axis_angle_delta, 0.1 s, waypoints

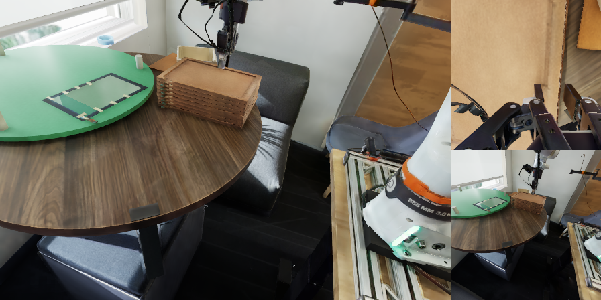R 538 -216 97, -1 26 -97, 4 -96 -26, 29. Camera 295 485 391, 21 -74 -65, -93 -36 12

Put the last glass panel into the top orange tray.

position: 0.2 0.3 1.6; rotation: -0.60 -0.52 0.61 0.7; gripper: 3.0
